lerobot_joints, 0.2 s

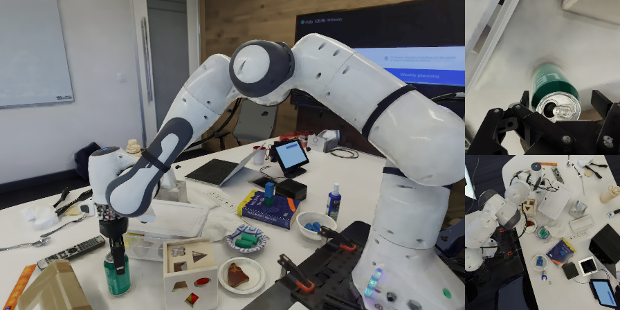R joints 16 60 19 -87 -26 143 -28, 568 378 95, -2 1 -100, -96 26 2, 88. Camera -98 565 661, 69 -64 -34, -67 -74 2
{"j1.pos": 16.3, "j2.pos": 60.1, "j3.pos": 18.9, "j4.pos": -87.3, "j5.pos": -25.9, "j6.pos": 143.1, "j7.pos": -28.1, "grip.pos": 100}

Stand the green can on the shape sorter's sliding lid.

{"j1.pos": 17.6, "j2.pos": 62.2, "j3.pos": 18.1, "j4.pos": -84.4, "j5.pos": -26.5, "j6.pos": 143.0, "j7.pos": -27.8, "grip.pos": 100}
